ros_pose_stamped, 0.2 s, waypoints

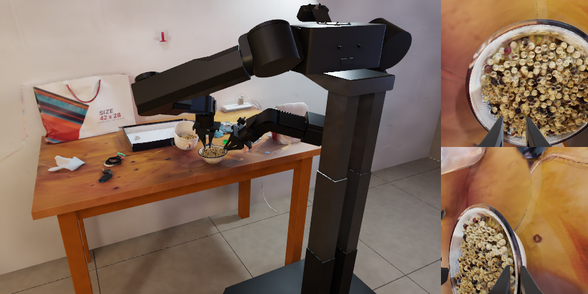R 370 151 50, 52 53 -67, -7 -76 -65, 7. L 376 233 74, 7 -5 -100, -54 -84 0, 16. Camera -758 692 598, 83 -38 -40, -41 -91 0
right_pose: {position: {x: 0.3701, y: 0.1513, z: 0.0495}, orientation: {x: -0.905, y: 0.124, z: -0.243, w: 0.326}}
right_gripper: {position: 0.0074}
left_pose: {position: {x: 0.3765, y: 0.2326, z: 0.0738}, orientation: {x: 0.959, y: -0.280, z: 0.041, w: 0.012}}
left_gripper: {position: 0.0163}

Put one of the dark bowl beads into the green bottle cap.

right_pose: {position: {x: 0.3708, y: 0.1496, z: 0.0482}, orientation: {x: -0.907, y: 0.124, z: -0.243, w: 0.321}}
right_gripper: {position: 0.0062}
left_pose: {position: {x: 0.3723, y: 0.2313, z: 0.0615}, orientation: {x: 0.958, y: -0.283, z: 0.034, w: 0.012}}
left_gripper: {position: 0.0174}
